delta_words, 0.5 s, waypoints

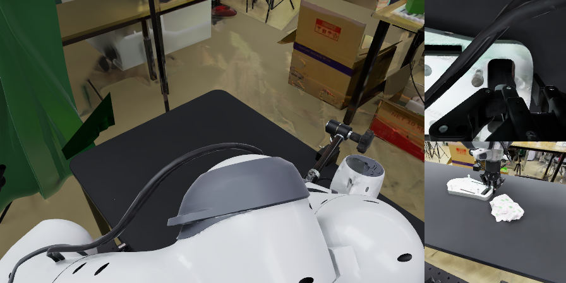R 285 798 420, 0 100 0, 53 0 -85, 21. Camera 817, 0 68 73, 100 0 0

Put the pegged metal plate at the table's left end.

R left 70 up 23 near 32 cw 33 close 21
